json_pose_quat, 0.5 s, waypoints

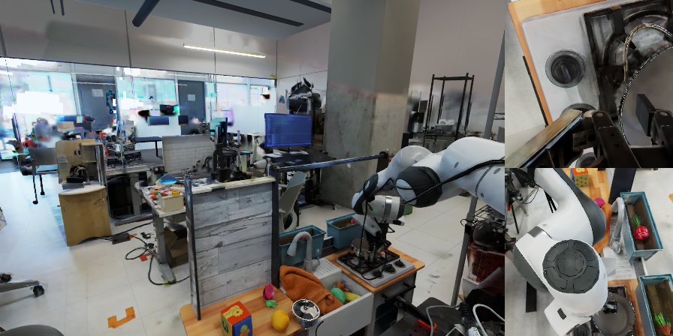R 644 -402 260, 10 -2 -99, 97 -20 10, 32. Camera 8 585 886, 85 -47 -22, -49 -87 0
{"arm": {"position": [0.644, -0.402, 0.260], "rotation": [0.041, 0.775, 0.629, 0.032], "gripper": 0.032}}

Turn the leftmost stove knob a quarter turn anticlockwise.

{"arm": {"position": [0.605, -0.381, 0.291], "rotation": [0.038, 0.699, 0.714, 0.018], "gripper": 0.022}}
